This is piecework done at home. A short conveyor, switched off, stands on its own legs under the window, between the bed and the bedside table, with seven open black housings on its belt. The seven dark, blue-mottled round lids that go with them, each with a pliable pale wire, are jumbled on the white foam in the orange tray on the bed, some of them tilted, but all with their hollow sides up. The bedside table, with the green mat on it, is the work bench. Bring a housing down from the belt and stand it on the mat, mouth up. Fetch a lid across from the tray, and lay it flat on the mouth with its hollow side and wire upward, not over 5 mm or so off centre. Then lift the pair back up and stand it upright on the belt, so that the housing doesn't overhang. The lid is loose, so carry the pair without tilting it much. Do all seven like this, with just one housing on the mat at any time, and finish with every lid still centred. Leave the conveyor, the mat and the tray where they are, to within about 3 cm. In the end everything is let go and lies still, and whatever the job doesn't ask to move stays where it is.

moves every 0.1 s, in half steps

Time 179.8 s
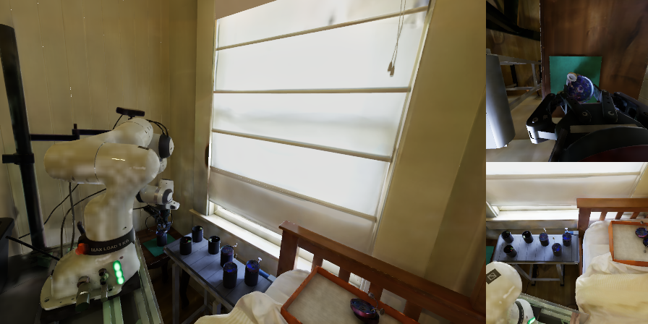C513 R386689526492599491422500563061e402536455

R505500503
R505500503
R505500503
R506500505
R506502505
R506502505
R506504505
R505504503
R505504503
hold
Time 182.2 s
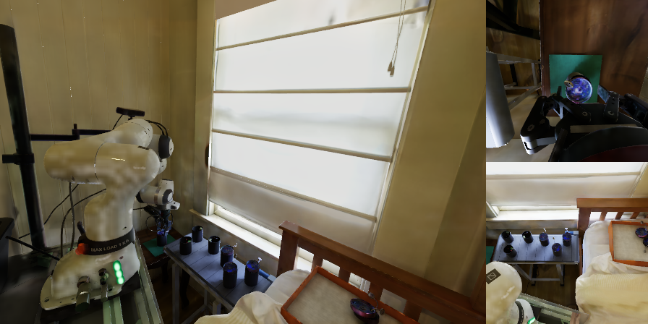C513 R387689527493599491422500563085e402537455

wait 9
R500510500503500497500
R500522500508500493500
R500530500512500490500
R501536502515500487500
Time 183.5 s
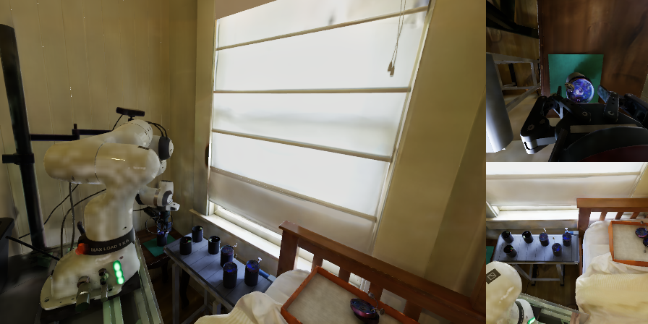C513 R387692526494600493423499563085e402539455

R501532504514500485500
R504524505512498486500
R506512506509498489500
R507504510508498491500
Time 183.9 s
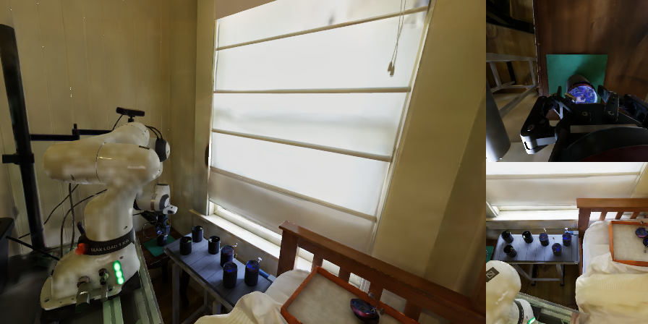C513 R386696525497600497423500563085e398542454

R510500512506498494500
R510498512506498494500
R509498510506498494500
R507498510505498494500
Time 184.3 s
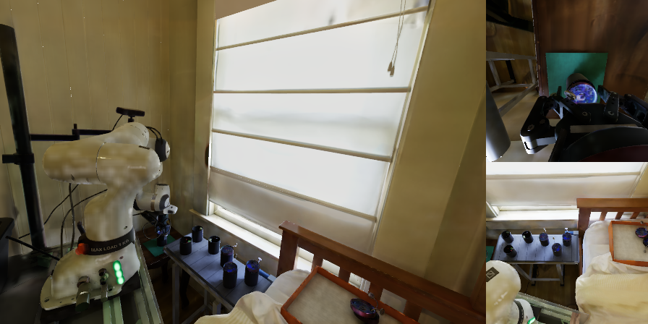C513 R387696526498600498423499563085e398542454

R506500506505498494460
R503500501503500495460
R502502499501500497460
R501502497499500498460
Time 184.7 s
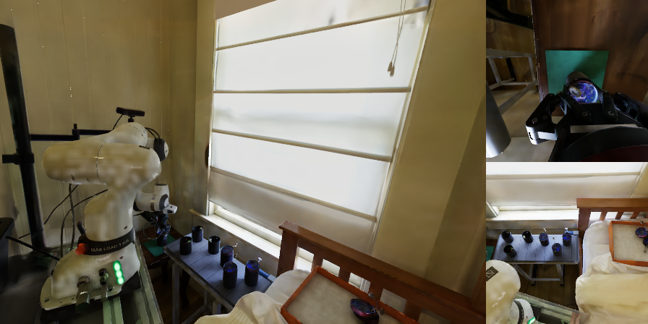C513 R387696527500600500422500563063e397542454

R501500497500500500460
R501500497500500500460
R501500497500500500460
hold
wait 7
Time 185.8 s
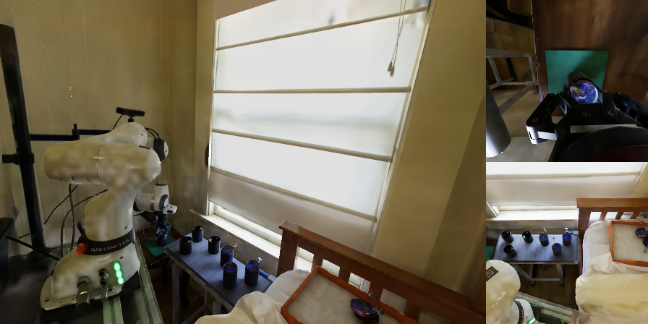C513 R387696527500600500422500563062e397542454

R501500497500500500523
R501500497500500500523
R501500497500500500523
R502500499500500500516
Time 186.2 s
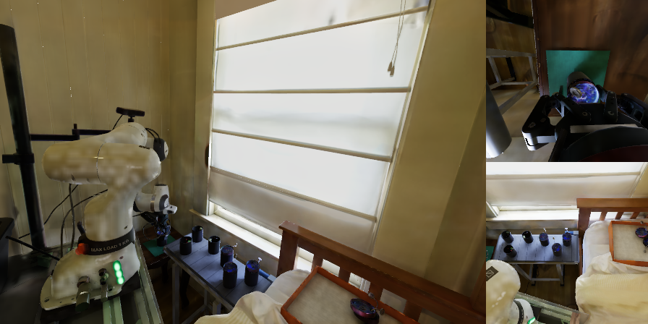C513 R387696527500600500422500563078e397542454

R500498500498500501507
hold
hold
hold
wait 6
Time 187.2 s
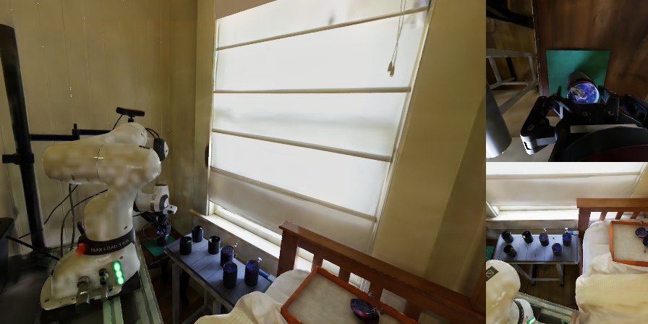C513 R387696527500600500422500563085e397542454

R499486503
R499474503
R501466502
R502460499
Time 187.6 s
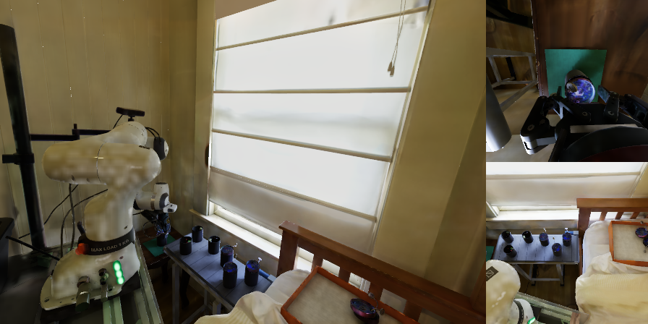C513 R387693529500600500422500563085e397540454

R502466493
R504472486
R503482484
R505488482
